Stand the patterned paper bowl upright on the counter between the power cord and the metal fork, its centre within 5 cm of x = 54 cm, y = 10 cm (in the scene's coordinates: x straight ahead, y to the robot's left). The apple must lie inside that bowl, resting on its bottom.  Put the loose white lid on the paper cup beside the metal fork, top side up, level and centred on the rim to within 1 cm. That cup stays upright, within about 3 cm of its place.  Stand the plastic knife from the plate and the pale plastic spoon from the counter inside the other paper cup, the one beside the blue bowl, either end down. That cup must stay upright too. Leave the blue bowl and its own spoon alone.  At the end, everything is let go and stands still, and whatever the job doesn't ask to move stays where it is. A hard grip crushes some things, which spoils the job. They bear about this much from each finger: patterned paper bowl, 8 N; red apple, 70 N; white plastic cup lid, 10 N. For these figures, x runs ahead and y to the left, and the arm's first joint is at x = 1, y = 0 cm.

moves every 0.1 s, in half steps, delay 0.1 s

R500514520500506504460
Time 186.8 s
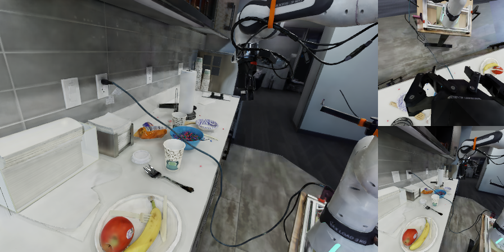C523 R568548432517594470441485420088e629476360

R499526538499514509460
R498542562498522516460
R498554577498528520460
R498552572498526520460
R498554572499526522468
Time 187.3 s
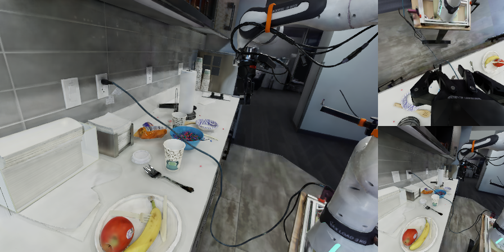C523 R568553440508594468435481427050e627476363

R495554574499526524478
R493552570501526523488
R497554575501528523500
R496556578499528524500
R496550573499526522500
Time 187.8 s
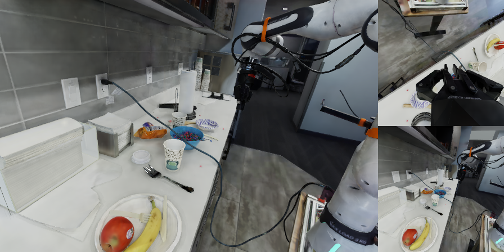C523 R567562454490594468425472440023e624478369

R497552575499526524500
R495554580501528523500
R495548576503526523500
R499550579501526523500
R498552581501528523500
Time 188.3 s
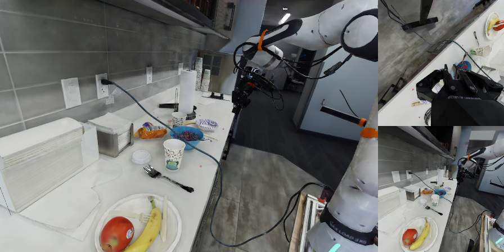C523 R567572467472591470420460454023e621481376

R498548577500526522500
R499550581502526521500
R497550586503528523500
R497544584502526521500
R498546588502526521500
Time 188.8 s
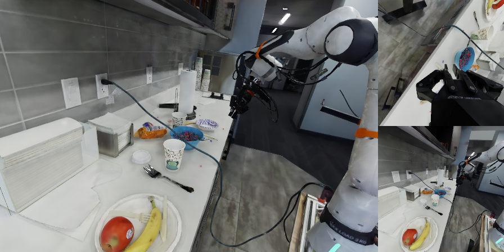C523 R567582479454586476419449470023e618484384

R498546592502528521500
R498544588504526520500
R500548591504526520500
R499550594502526521500
R497548590502526521500
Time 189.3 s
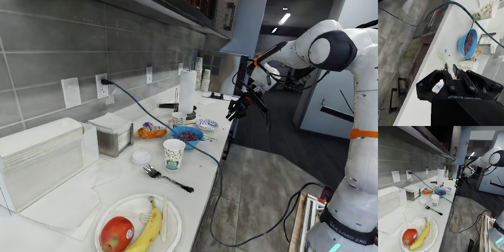C523 R567591493440579486423438485023e616490393

R496550593502526521500
R494548589503524518500
R495544585503522518500
R496534571504518514500
R496526562505516511500
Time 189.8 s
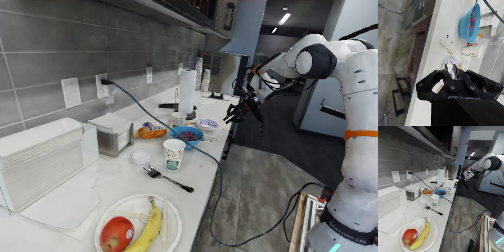C523 R567600506430571495429430498023e614498402

R495520554505514511500
R494514548504510509500
R496512543506508508500
R498512540505508507500
R499510538505508507500
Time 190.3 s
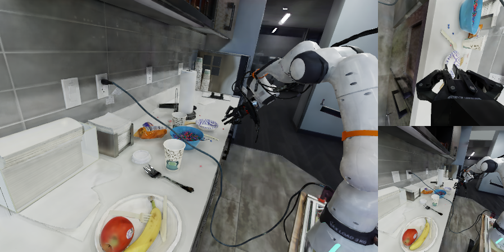C523 R566604512426567501433426503023e614502407

R500510535505508507500
R499510533505508507500
R500508530504506505500
R500506526504504505500
R499502522
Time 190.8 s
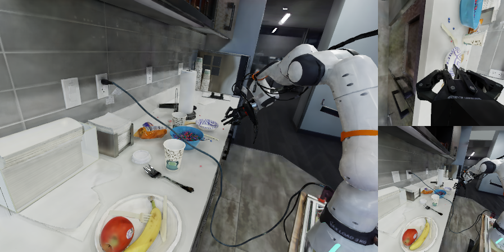C523 R566606515424565504435424506023e614504409

R497500519
R498498516
R498498516
R501498513
R501500508
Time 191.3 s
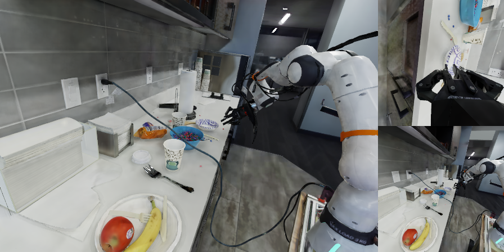C523 R566606517424564505436423506023e614505410

R500502504
hold
hold
hold
hold
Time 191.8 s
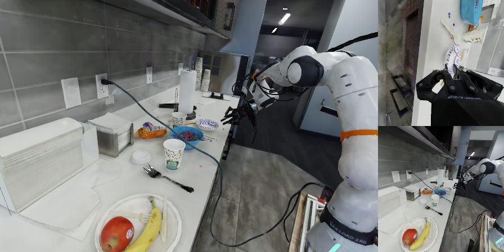C523 R566606518423564506436423505023e614506410

hold
R499502503
R496506506
R492508508
R491512508
R489514509
R489514509
R488514507
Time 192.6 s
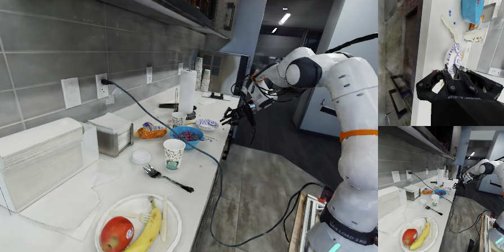C523 R565608519423564506436423505023e614507411

R488514507
R487512505
R487512505
R486512504
R486510504
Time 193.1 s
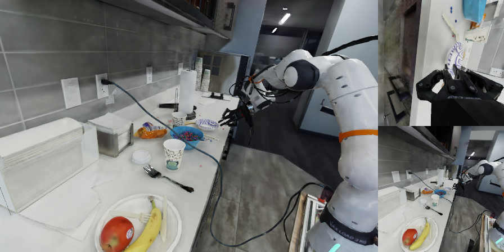C523 R562610520423564506437423505023e613509412

R486510502
R484512503
R486512502
R484512503
R483512501
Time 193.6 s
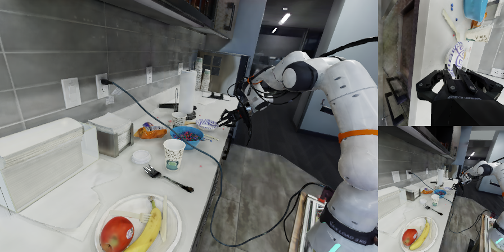C523 R560612520423563506437423505023e612511413

R483510501
R483510501
R481512502
R483510501
R483512501
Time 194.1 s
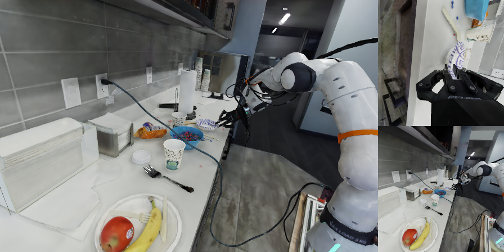C523 R558613521423563506437423505023e612512414

R483514501
R485512500
R487512501
R489514500
R491514499
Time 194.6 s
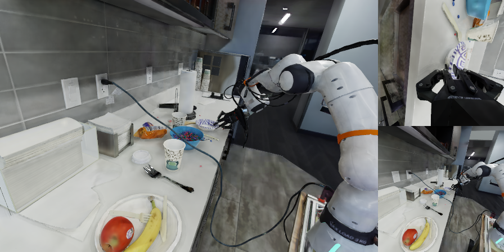C523 R556615521423563506437423505023e611513414

R491516499
R491516499
R492516501
R500500500500500500500
R500500500
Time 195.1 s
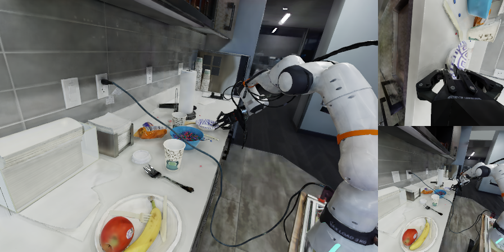C523 R555617521423563506437422505023e610514415

hold
hold
R502502499499500498489
R502504499500498496489
R502504499500498496491
hold
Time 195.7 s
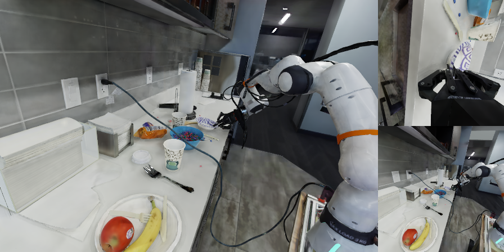C523 R555617521422563506437422505012e610514415

R501504497
R501504497
R501504497
R501504497
R501504497
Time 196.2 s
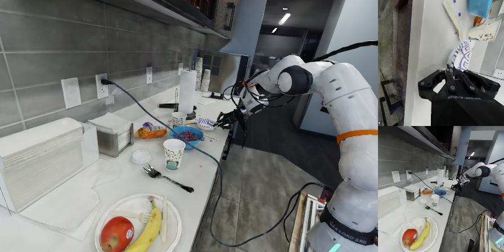C523 R555617521423563506437423505012e610514415

R501504497
hold
hold
hold
hold
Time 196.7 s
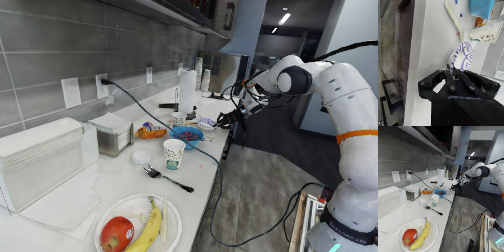C523 R555617521424564505436424504012e610514415

hold
hold
R500472500
R500444500
R501406487
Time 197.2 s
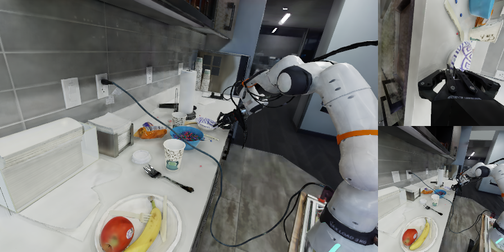C523 R555617522424565505435424504012e610514414

R500374470
R502360432
R504362396
R507402399495500504500
R510418389495500504500
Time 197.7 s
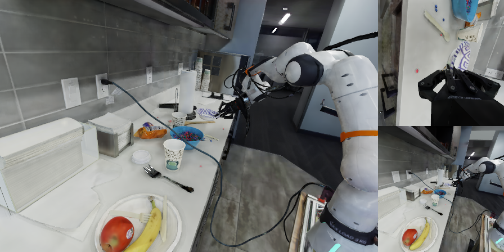C523 R554597519425566507434425503012e611504407

R512428384494500502500
R512450406
R509464429
R508480451
R507494465
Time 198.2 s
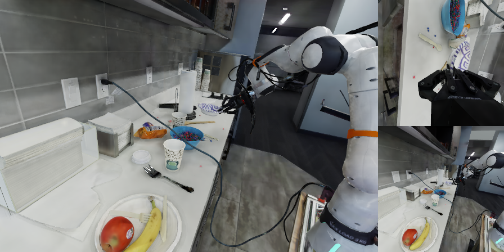C523 R555586508424565506435424504012e614493396

R505498472
R504498474
R501494478
R500490485
R501492491
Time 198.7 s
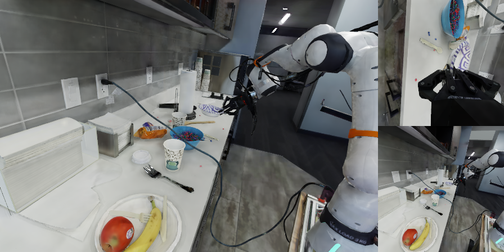C523 R556586504424565505435424506012e615491394

R501496497
hold
R500504504
R500504504
R500504504
R500504504
R500504504
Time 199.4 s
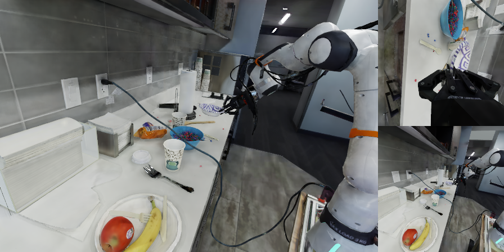C523 R556585503424565506435424506012e616490393

R500504504
R500504504
R500504504
R500502504
R500502504
R498500505
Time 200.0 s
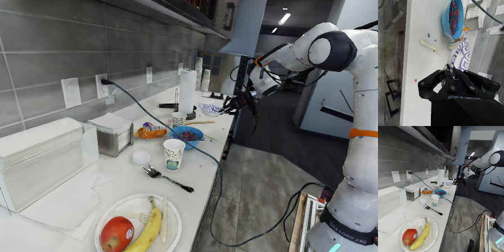C523 R556586503424565505435424505012e616490393

R498498505
R498498505
R498496505
R500498504
hold
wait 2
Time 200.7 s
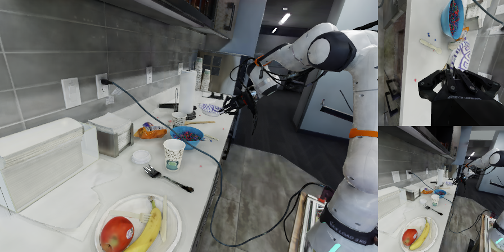C523 R556586504424565506435424505012e616490392

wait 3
R499492472
R499486446
R499480416
R499474390
R499470379
R501470369
R501472365
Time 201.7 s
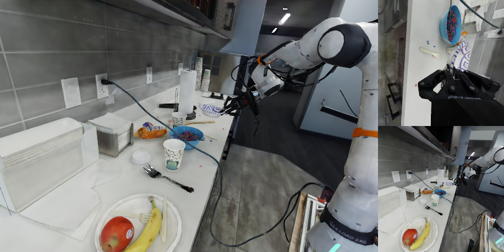C523 R555584494424565505436424506012e618485386

R502476362502498499500
R504482387
R504486387502496499500
R502492386501494497500
R500494376503492497500
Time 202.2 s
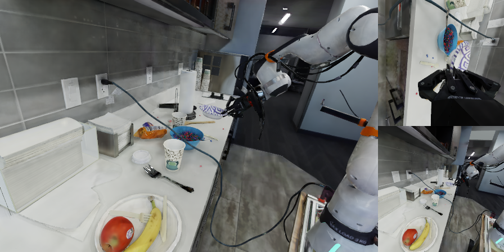C523 R554580477423564505436423505012e625479373

R500494398503494497500
R499496394503492497500
R497498390503490497500
R495502380503490497500
R497500401503492497500
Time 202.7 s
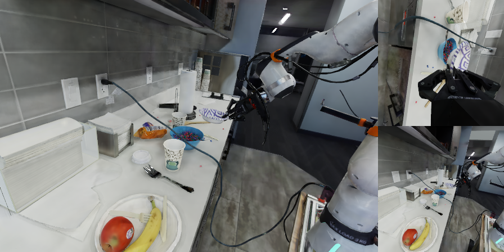C523 R553580462424565501435424502012e630476364

R498502399503490497500
R499502394503490497500
R496504384502488495500
R498504403502490495500
R497504401502492495500
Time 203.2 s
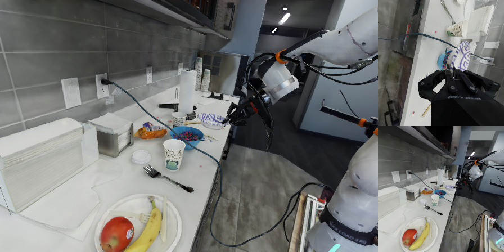C523 R550581447425566496434425498012e635475356

R497504397502492495500
R497506386502490495500
R499504405500494496500
R500506402500494496500
R499512400500494496500
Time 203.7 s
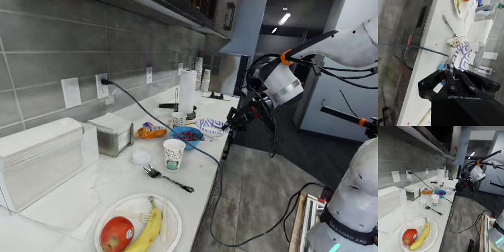C523 R548582433426567492433426493012e640475348

R494516389500492496500
R497514410500496496500
R494524415500496496500
R491536417
R487550412500498496500
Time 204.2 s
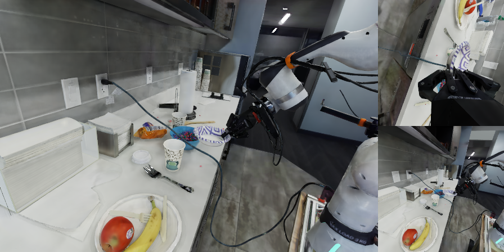C523 R545585419429569488432428489012e643475343

R492542430
R492554440
R491562454
R491572458503500497500
R491572465502498495500
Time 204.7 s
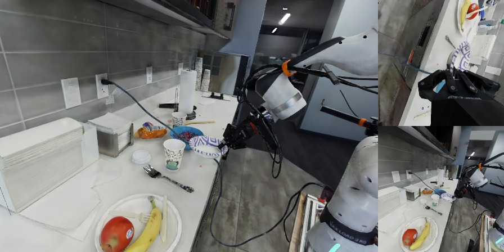C523 R542593408429569487432428488012e642475344

R492566471502498495500
R492556477
R493546483
R493536488
R492530491
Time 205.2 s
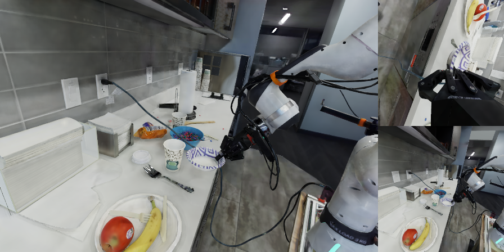C523 R541603404430570486431429488012e636475349

R492526492503500497500
R492526492
R492524491
R493522490
R495518493
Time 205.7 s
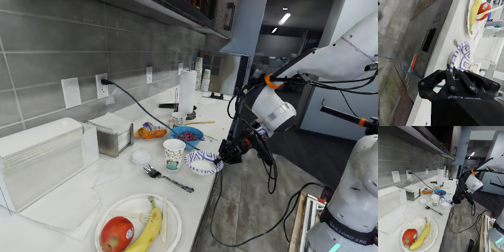C523 R539607403431571486430429488012e632475352

R498512494
R498508496
R498506496
R500506496
R499506494
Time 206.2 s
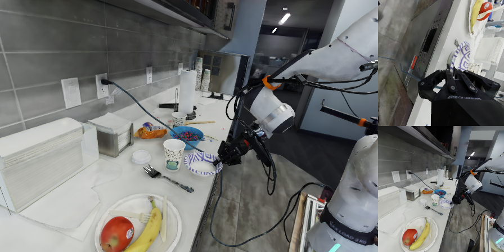C523 R539608403431571486430430488012e631475353

R499506494
R502504495
R503502497
hold
hold
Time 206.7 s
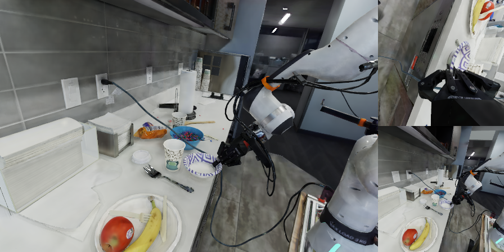C523 R539609402431572487430430487012e630475353

hold
R498510501
R493522505
R489532509
R484536513
R482528514
R478522516
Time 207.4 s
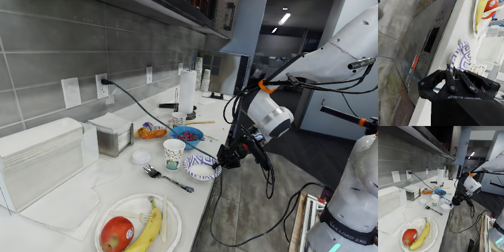C523 R539612403432572488429430487012e627475356

R478518516
R479512513
R481508512
R479504513
R479500513
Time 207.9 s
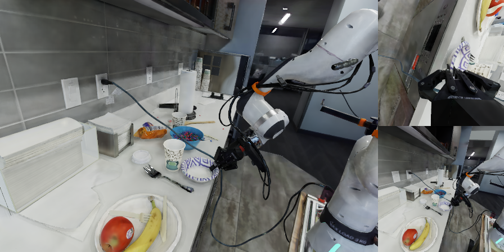C523 R537616404432573488429431487012e622476359

R478500514
R481502510
R485506506
R487506505
R488504503
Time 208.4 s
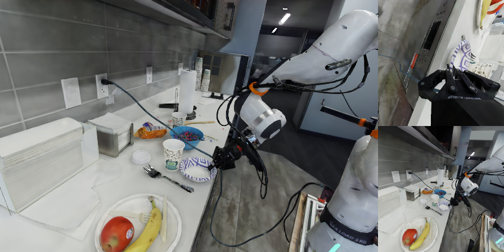C523 R535617406432573488429431487012e620477361

R488500503
R490498502
R491496504
R491496504
R493496503
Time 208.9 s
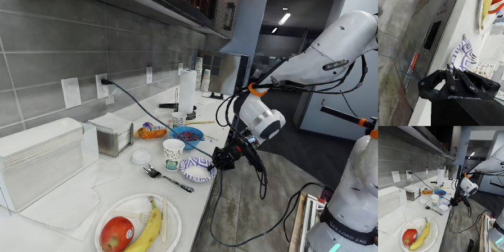C523 R535617406432573488429431487012e619477361

R494498501
hold
hold
hold
hold
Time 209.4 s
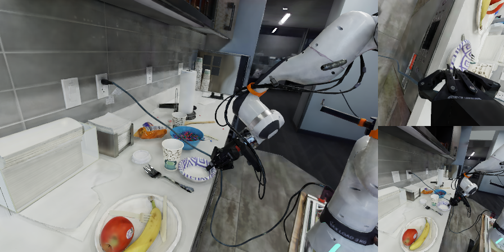C523 R534617406432572487429430487012e619477362

R502498504
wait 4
R499500503
R497500503
R496500506
R494502507501500497500
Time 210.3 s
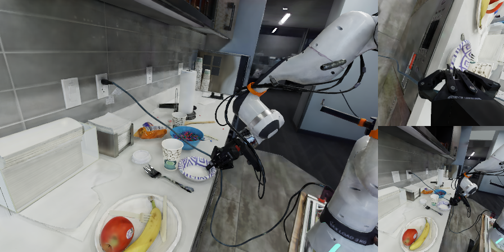C523 R533617406431571487430430487012e619477362

R496502506
R498504505
R501504502
R503504501
R503504501
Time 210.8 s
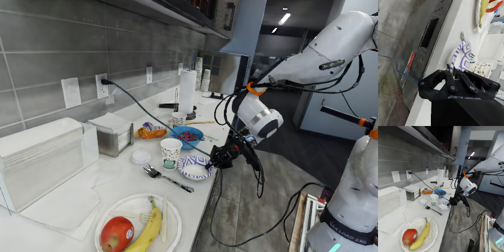C523 R533616407431571487430430487012e619477362

R503504501
R503504501
R503504501
hold
hold
hold
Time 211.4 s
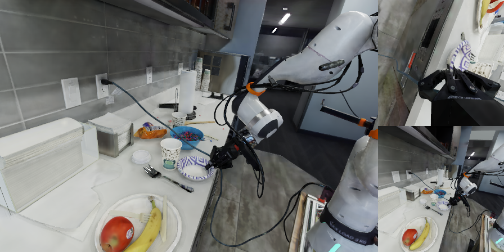C523 R533617407432572487429430486012e618477362

hold
hold
hold
hold
hold
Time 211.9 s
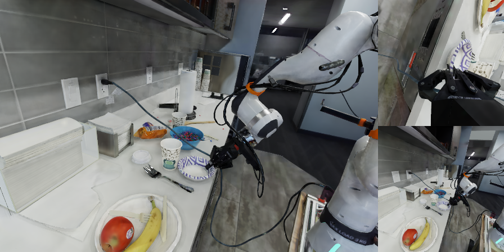C523 R533617408432572488429431487012e618477362

R515482500500498500513
R535462505500498500513
R550432509501500502511
R563406510
R553418501501504506500
